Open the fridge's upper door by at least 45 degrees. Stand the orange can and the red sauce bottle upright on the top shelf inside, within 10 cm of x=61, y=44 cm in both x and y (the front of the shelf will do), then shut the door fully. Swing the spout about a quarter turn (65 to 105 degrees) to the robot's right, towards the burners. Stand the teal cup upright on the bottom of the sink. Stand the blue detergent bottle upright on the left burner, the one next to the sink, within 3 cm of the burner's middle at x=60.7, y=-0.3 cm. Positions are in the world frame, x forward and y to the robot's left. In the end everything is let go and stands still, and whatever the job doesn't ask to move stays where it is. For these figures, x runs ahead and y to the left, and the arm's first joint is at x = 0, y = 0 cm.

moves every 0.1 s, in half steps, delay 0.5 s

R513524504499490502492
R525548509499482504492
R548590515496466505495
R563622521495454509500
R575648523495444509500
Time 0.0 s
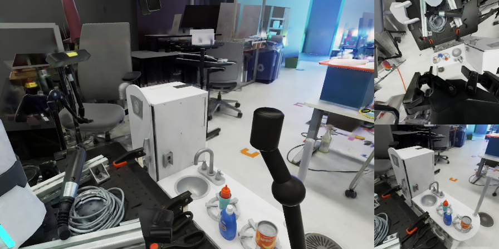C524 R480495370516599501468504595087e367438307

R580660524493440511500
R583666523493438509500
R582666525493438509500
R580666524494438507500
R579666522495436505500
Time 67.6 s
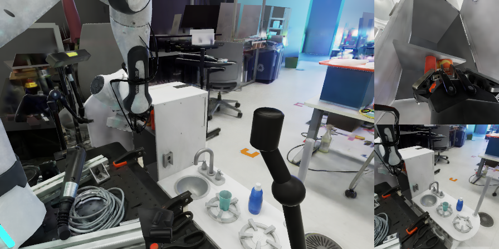C524 R448605495532568567410500543025e454473386

R497500503
R499496504
R502494501
R502496499
R501496498
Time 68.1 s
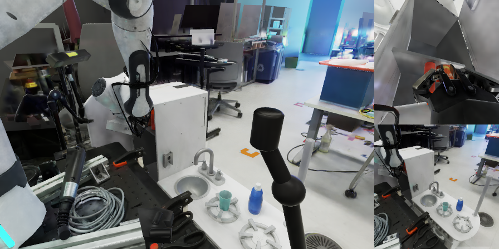C524 R447610493529570565409500541025e455475387

R501496496
R501496496
R501496496
R501496496
R501496496
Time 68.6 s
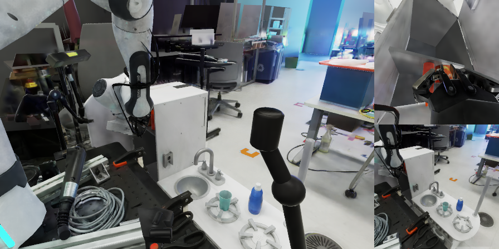C524 R446610494528570566408500540025e454474387

R497486482
R490474468498502501500
R491458443493504504500
R494446426486506505500
R501432399476512510500
R508424380468516512500
R514416367462516510500
R517408364458516509500
R516402376461514506500
R512396387463514504500
R508390405468512502500
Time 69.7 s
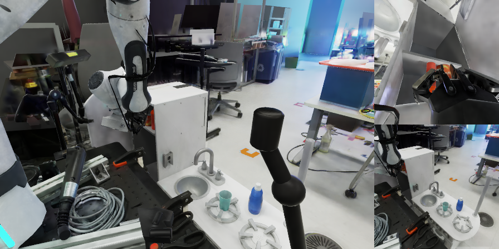C524 R444603483525577558410497543025e451465382

R503386414473510501500
R500382425476508497500
R500380434478506496500
R501394442483504495500
R504410447483502493500
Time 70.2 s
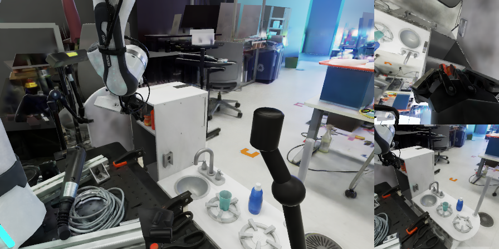C524 R448587465523590536415501552025e441446370

R505446454485500494500
R504476462487500496500
R503498468490498499500
R501510475489498501500
R500512479491498502500
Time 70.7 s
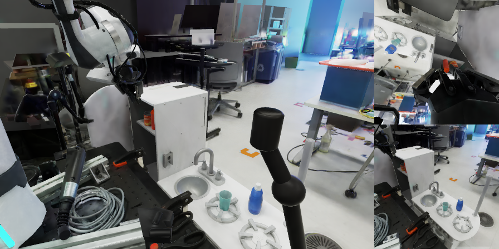C524 R447566459524593528418504557025e427432357

R498510485491498502500
R497508489494498500500
R498504493
hold
hold
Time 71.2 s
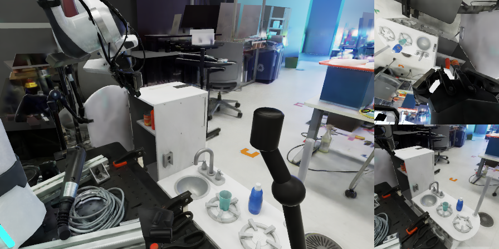C524 R448562456526593525418507557025e420429352

hold
hold
R506488514495500505540
R511476526492498508540
R507454558479494517540
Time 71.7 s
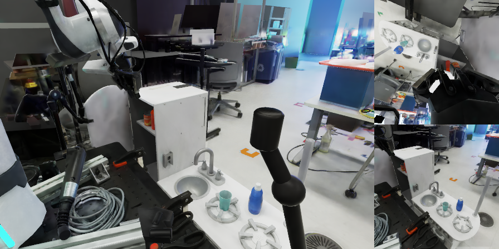C524 R448563454526594523417509556025e420429352

R503438586471490523532
R479440604465488530524
R460452615464488534515
R436476617460490539506
R420494617458490540500
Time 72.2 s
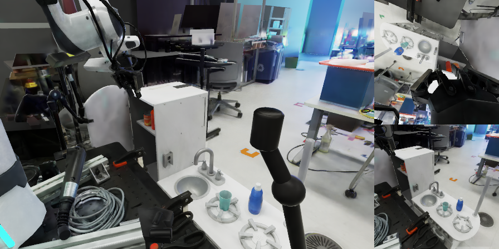C524 R449561455522596518417509555046e421430353

R406512615456492540500
R399526611456494540500
R402538599459498534500e530654668
R411548588460500531500e502658658
R429564568467502522500
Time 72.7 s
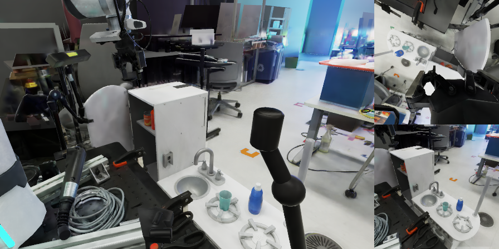C524 R441548469507600495412509547070e428436363

R442572552472502517500
R462588531480504511500
R476596512486504506500
R492592498489506501500
R501586490493506496500
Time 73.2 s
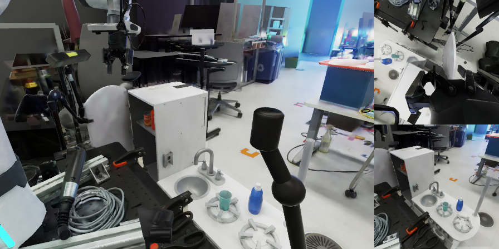C524 R420549482488595470408501540070e436454384

R507562496497506495460
R510546503500506492460
R513534504500506492460
R515530504500506492460
R515530504500506492460
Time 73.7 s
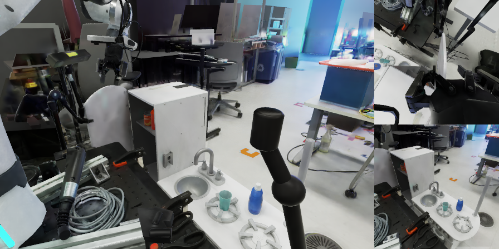C524 R412561483480590461408497539070e435467395

R515530504500506492462
R512528503500506492471
R506522502500504494480
R511512499500494494489
R518512497499484496489
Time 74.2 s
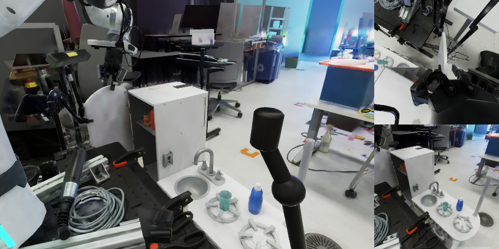C524 R412563483480590461408497539029e435468395

R533512493501468496489
R549512489501452496490
R559512489501442496490
R564512493499436496490
R567512498499436496490
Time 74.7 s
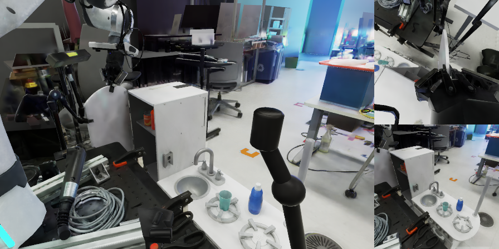C524 R413565483481590461409498541011e435468395

R568512502499436496490
R569512507499436498490
R568512510499436498490
R568512517499436498490
R567512521499436498490
